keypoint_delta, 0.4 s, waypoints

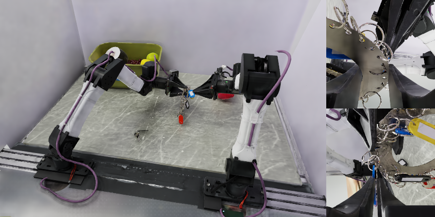R 142 548 810, -90 19 40, 26 96 13, 3. L 97 569 845, 97 1 -24, 4 -99 11, 29. Camera 705, 0 62 78, 100 0 0

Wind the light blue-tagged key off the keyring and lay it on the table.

R509499501498495497495486497 L499501500500521496501483500
